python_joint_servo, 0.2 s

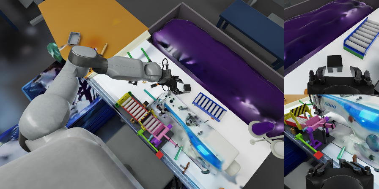R joints -14 -8 -98 132 37 14 19, 205 -196 125, 55 50 -66, 68 -74 0, 18. L joints 8 -52 56 -68 -57 16 8, 613 106 31, 52 -49 -70, -70 -72 -2, 67. Camera 137 -34 1086, 24 25 -94, 73 -69 0
right.servo_j([-0.244, -0.143, -1.710, 2.303, 0.645, 0.249, 0.339])
right.gripper.move(0.018)
left.servo_j([0.146, -0.903, 0.973, -1.192, -0.999, 0.285, 0.132])
left.gripper.move(0.067)

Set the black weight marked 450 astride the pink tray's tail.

right.servo_j([-0.245, -0.138, -1.713, 2.301, 0.643, 0.254, 0.343])
right.gripper.move(0.019)
left.servo_j([0.145, -0.902, 0.973, -1.189, -0.999, 0.288, 0.132])
left.gripper.move(0.068)
